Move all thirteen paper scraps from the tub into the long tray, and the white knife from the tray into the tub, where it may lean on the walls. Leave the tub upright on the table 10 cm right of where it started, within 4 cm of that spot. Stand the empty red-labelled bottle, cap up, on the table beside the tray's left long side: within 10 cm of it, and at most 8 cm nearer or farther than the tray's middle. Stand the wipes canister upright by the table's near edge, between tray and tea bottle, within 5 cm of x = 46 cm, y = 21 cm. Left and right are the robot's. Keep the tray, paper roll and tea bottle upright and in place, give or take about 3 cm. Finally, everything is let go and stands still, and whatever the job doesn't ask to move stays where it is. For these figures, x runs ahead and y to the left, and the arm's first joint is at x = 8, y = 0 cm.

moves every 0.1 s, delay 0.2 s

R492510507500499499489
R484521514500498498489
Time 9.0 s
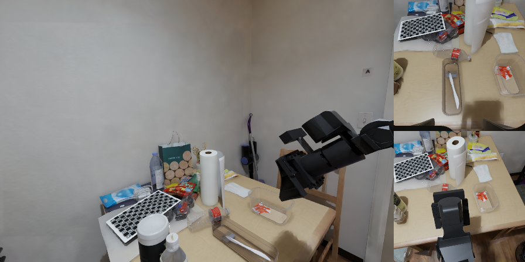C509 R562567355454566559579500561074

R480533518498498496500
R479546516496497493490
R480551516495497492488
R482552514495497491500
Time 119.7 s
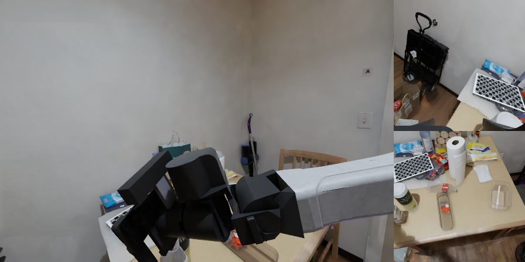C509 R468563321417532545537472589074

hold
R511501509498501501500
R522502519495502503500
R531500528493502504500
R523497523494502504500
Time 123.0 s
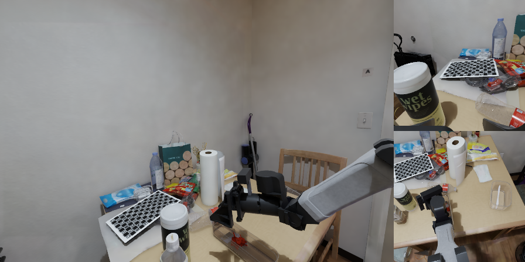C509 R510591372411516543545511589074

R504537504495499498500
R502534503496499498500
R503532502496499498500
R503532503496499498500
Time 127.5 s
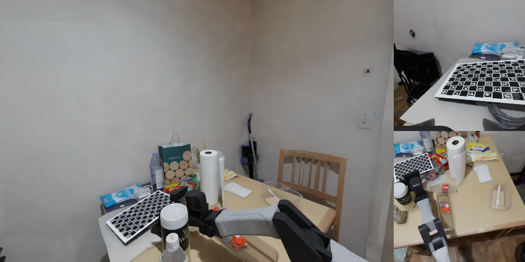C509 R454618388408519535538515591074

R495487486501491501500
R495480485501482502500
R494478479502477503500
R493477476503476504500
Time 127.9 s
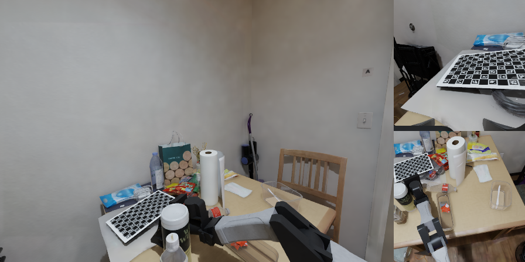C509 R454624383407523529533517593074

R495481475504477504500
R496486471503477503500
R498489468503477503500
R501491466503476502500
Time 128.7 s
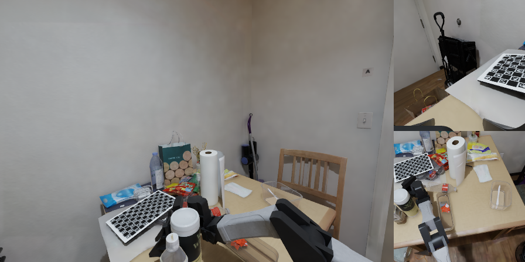C509 R458626368402520493497519598074

R530474496504513503500
R529474497503516502500
R529477497503517502500
R529477496502517502500
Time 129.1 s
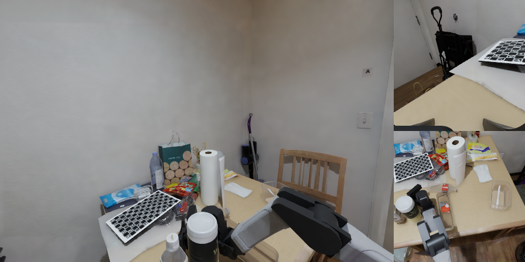C509 R470629364402520503506517598074

R517477499502512502500
R514476499502511502500
R513473498503511503500
R514473496503511503500
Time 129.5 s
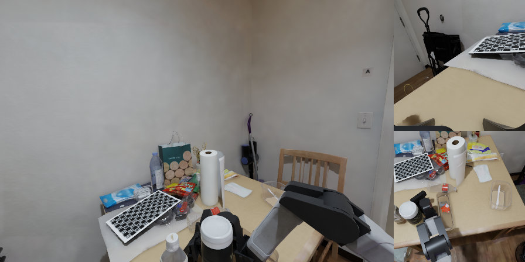C509 R480629362404522516520517597074

R506474497503508503500
R502474496503505503500
R501474494503504503500
R501474492503503504500
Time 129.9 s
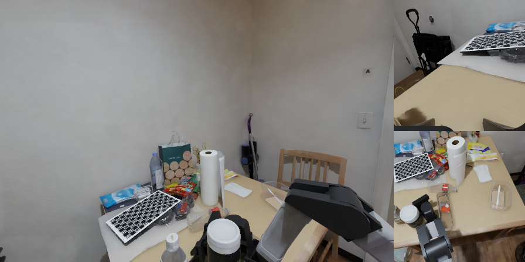C509 R486629362406522525529516594074

R500474492503503504500
R500474492502502504500
R500475492502502503500
R499475492503502503500
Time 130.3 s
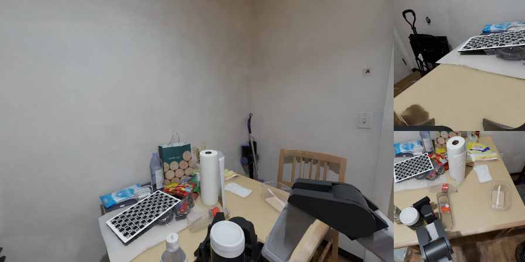C509 R489629360407522528532516594074

R496474494503501504500
R494474495503501504500
R493475496503500504500
R493474496503500504500
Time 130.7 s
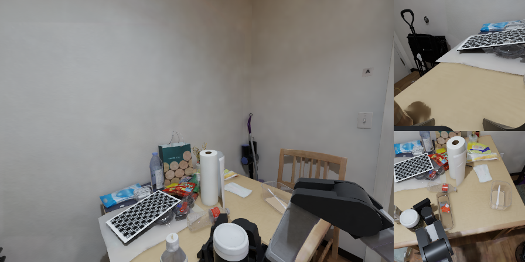C509 R491629359407523529533516593074

R492474496503500504500
R492475497503500504500
R492477498503500504500
R495485499502500502500
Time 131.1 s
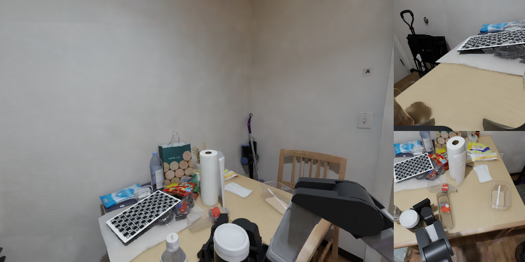C509 R490626358407521529533516593074

R498493500
hold
hold
hold
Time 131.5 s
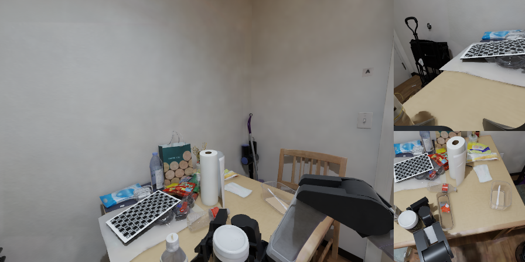C509 R489622358406519530533515593074

R499497507500501500500
R498494514500503500500
R499485522500505501500
R499474531501507502500
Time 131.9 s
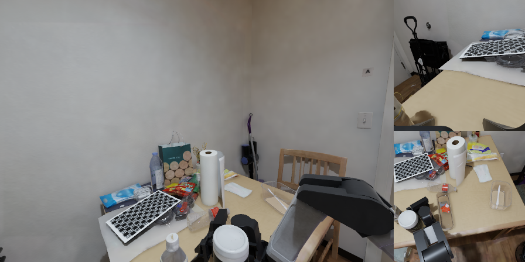C509 R489623358407521530533515593074

R503460536502508503500
R509450541503509504500
R514446544504509504500
R515446544503509504500
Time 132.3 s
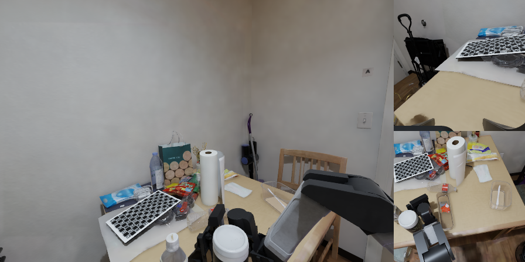C509 R489617363409523534538516591074

R516462539496510507500
R518477535490512510500
R520490533484513511500
R522496532481514512500
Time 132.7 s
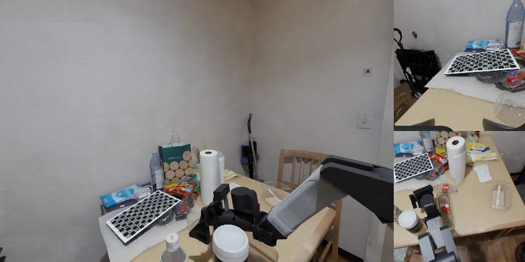C509 R494604373411520541545520587074

R522495531480514513500
R522496530479514514500
R523496529478514514500
R523497529478514514500
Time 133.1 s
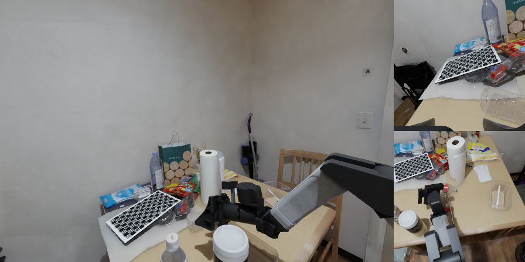C509 R499603381415519549553541575074

R524497529478514514500
R523497529478514514500
R523496529478514514495
R523494530479515514495
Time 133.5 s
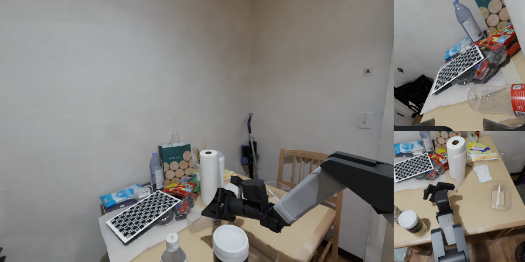C509 R505603387420522556556562555074

R522491531480515515500
R522488532481515515500
R522487533481515516500
R522487533481515516500
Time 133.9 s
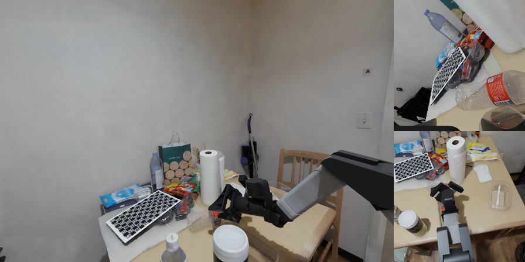C509 R513605394426529561554579528068

R522487533481515516500
R522488533481515515500
R522489533481514515500
R523489533482515515500
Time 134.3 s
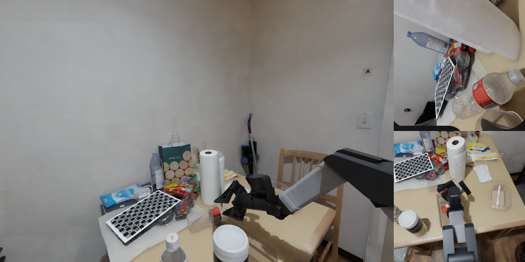C509 R518604400431534564548588505068

R523490532482515516500
R523493531481514515500
R523498531480514515496
R523502531480514514500
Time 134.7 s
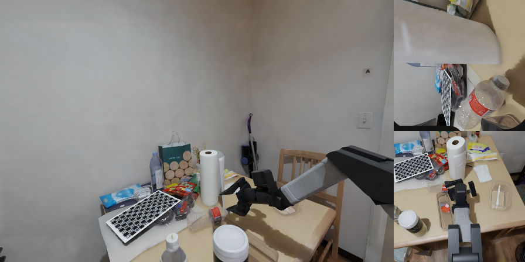C509 R524602408437540567536591480068

R519520524481511510500
R514538518482508507500
R510546512485505504500
R508551507487503501500
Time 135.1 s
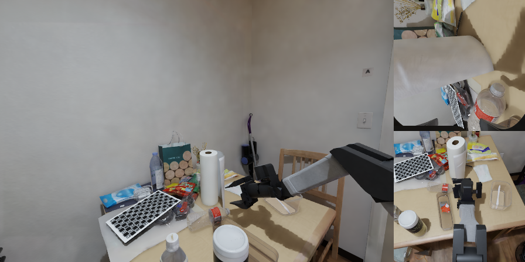C509 R529600415441544568522589461064

R507546505490502500500
R507540505492501499500
R507537505493501499500
R507532506494501499500
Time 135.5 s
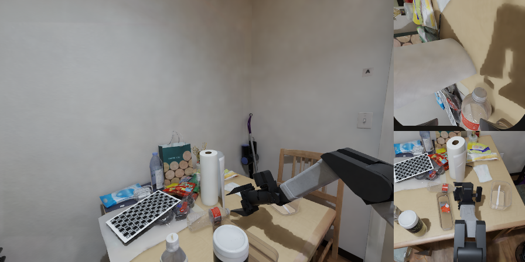C509 R530610414442551564522585452064

R507530506494501499500
R507528506495501499500
R507528506495501499500
R507528506495501499500
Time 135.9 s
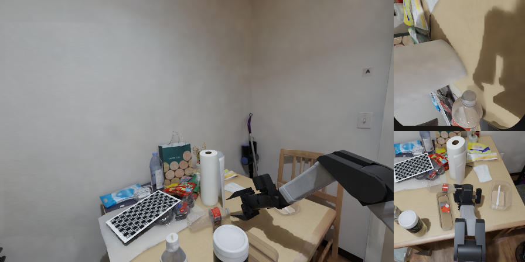C509 R530615414443553563523583450064

R507528506495501499500
R507528506495501499500
R507525506496501500500
R507522506496501500500
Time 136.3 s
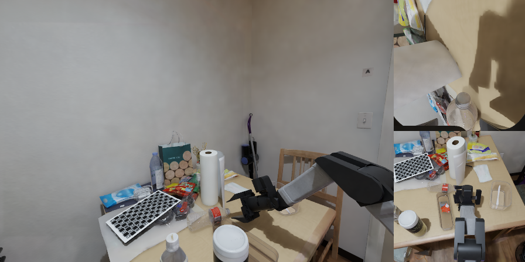C509 R530618413444555562523582448064

R507521507497501500500
R507520507497501500500
R507520507497501500500
R507520507497501500500
R506517505497501500500
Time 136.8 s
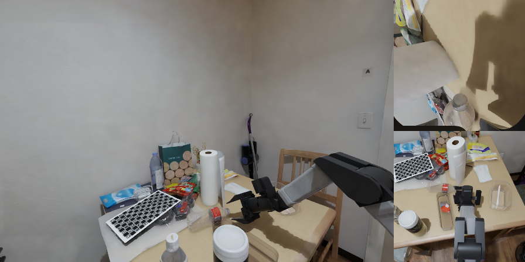C509 R531619414444556561523582447064

R504509503
R500500502
R499497502
hold
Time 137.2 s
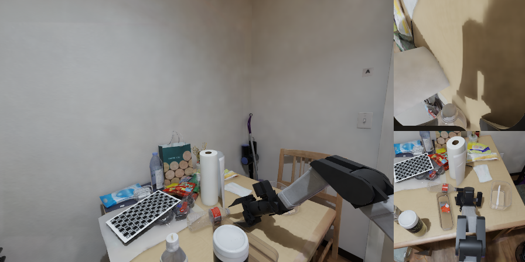C509 R532624415445557560523580445064

hold
hold
hold
hold
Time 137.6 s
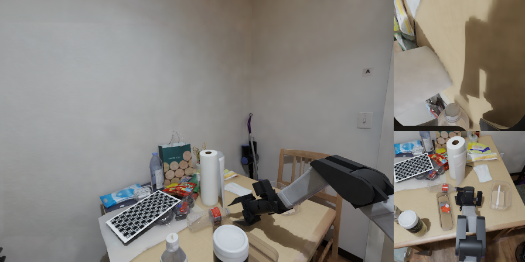C509 R532623415444557560523581445064

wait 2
R497502503
R494502506
R492501508
R491501508
R491500507
R491501505
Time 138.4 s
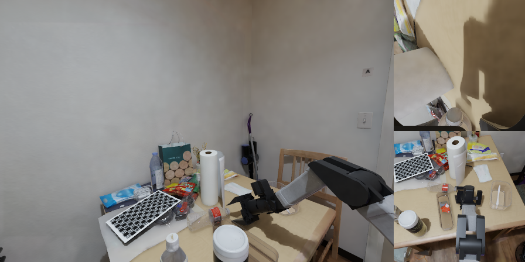C509 R531623418444557561522581445064

R492501504
R492501504
R492502504
R491502504499500499500
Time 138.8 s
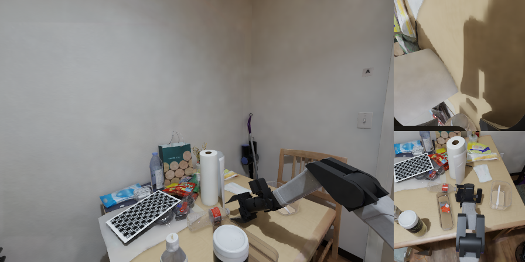C509 R530623421444556561522581445064

R492502502
R494501499
R494501497
R495501497
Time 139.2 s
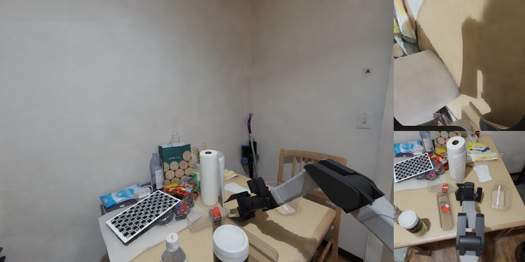C509 R529623422444557561522580445064

R495501497
R495501497
R495501497
R496500498
R498500499
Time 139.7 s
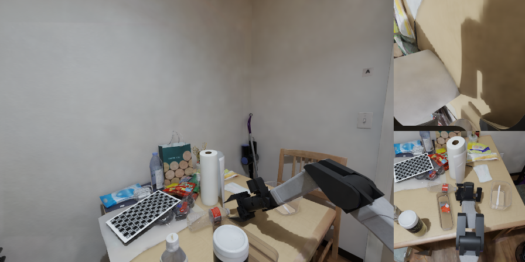C509 R528624422444557560522580444064

hold
hold
hold
R501499501500500500460
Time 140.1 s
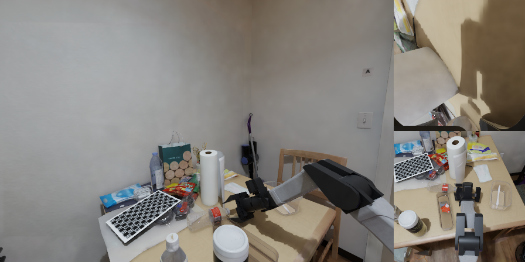C509 R527624421444558560523580444064

R500499501500500500460
R500499501500500500460
R500500501500500500473
R501501500500500500476
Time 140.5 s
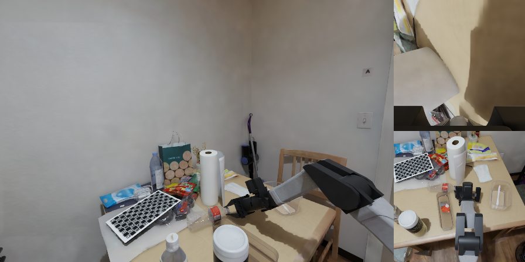C509 R527624421444558560523580444025

R501500500500500500476
R501501500500500500476
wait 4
R500490501502500500490
R499480503504500501490
R498459502502499500490
R498440501501499499490
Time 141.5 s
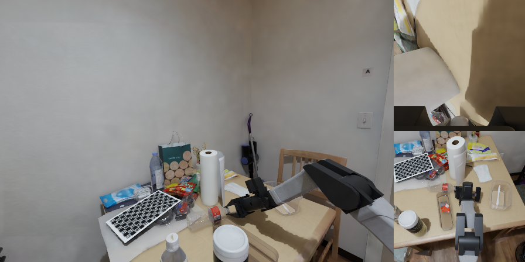C509 R527624421444558560523580444025

R492427503510495496490
R491430507515494499490
R485431506520491496490
R482441501521488493490
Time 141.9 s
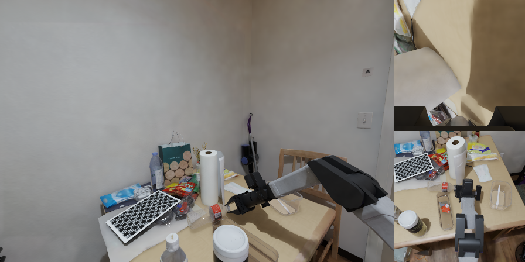C509 R527616422446561558527578443025

R479444499523485490490
R478442498524484489490
R479439499526484488490
R481440499526484488490
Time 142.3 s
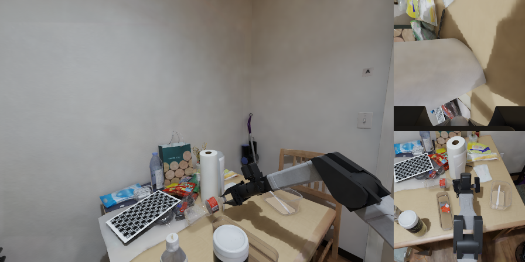C509 R522608422444557560540582459025

R482441499526484488490
R482441498527484488490
R482442498527484488490
R483447492526484487490
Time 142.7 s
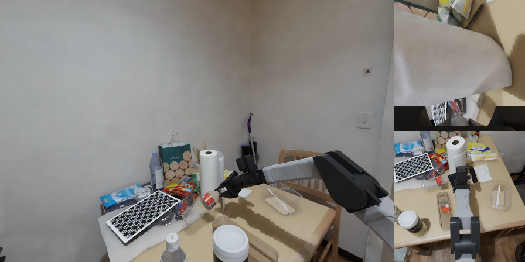C509 R516598423440550562554583484025

R483450489526484487490
R486456479525484486490
R488454472525484487490
R491452464526484488490
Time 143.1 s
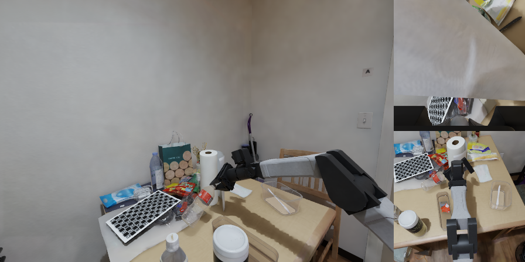C509 R510592420437546562565575510025

R493455458526484488490
R495464454525484487490
R496472453524484486490
R497476453523485485490
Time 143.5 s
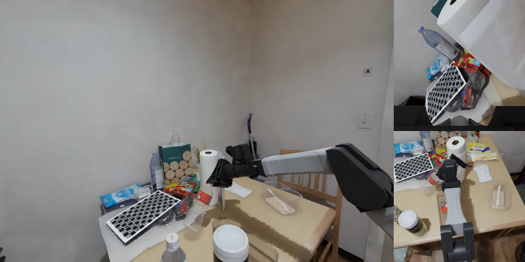C509 R506583409431538561568563538025

R497476454523485486490
R497473455524485486490
R498472455525485487490
R499472455525486487490
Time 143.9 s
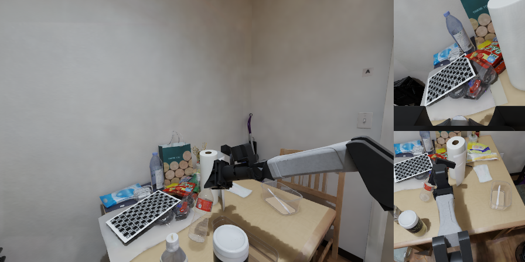C509 R504581395427537557568544559025

R501475454524486487490
R508483454523487488490
R516489455521488490490
R520494461518490491490
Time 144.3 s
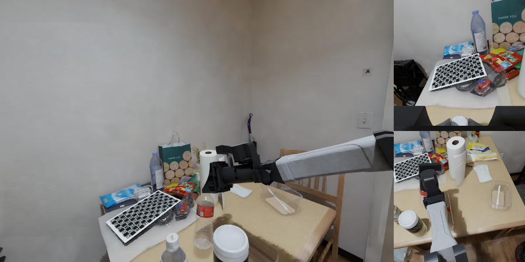C509 R502577381422534553561521576025

R519499468515492492490
R516502474512494494490
R514504478510495496490
R511500484507497497490
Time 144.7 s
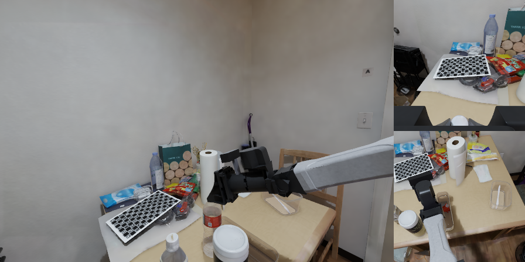C509 R507580371420534550555506583025

R508499489505498499490
R506497492505498500490
R505499492504498501490
R505498492503498500490
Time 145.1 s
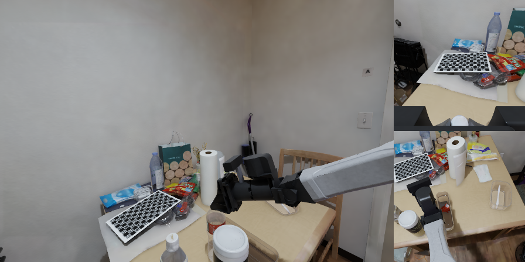C509 R509583369420534550553501585025

R505499492
R505501492
R504504492
R504506492
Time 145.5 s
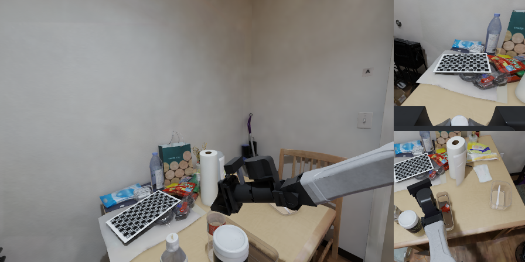C509 R509584369420533550553501585025

R504505493
R504505493
R504504493
R504504493
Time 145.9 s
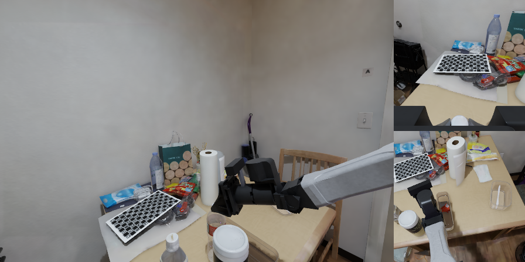C509 R509585369420532550553501585025

R504504493
R503502494
R503501495
R502501496
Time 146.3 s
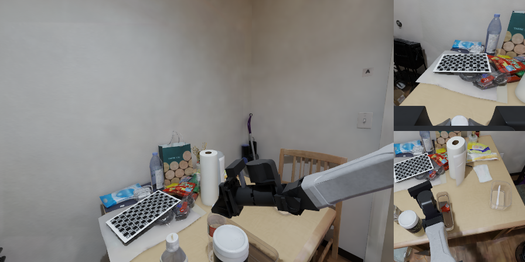C509 R509586368420532550553500585025

R502500497
R501500498
hold
hold
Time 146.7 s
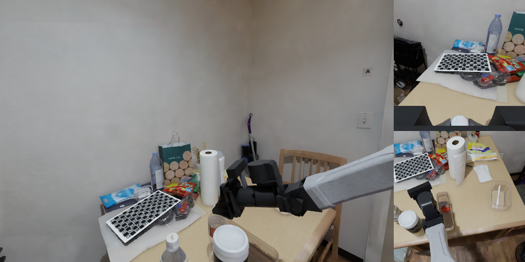C509 R510586368419532550552499585025

hold
R500500499499500500534
R500500499500500500534
R499500500500500500530
R498496501501500501509
R498495502
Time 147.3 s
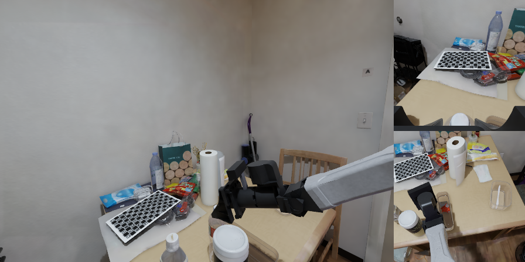C509 R511587367420534550552499585060

R498495502
R498495502
R498495502
R499484501
R500473500
R502459501
